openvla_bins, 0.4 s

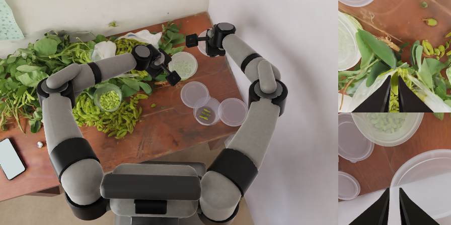R 168 -228 1155, -1 30 95, 3 -95 30, 14. L -51 -160 1163, -6 25 97, -71 67 -22, 10. Camera 1186, 1 -29 -96

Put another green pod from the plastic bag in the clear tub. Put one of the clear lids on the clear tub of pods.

126 123 125 128 128 128 0 143 139 125 128 129 128 23
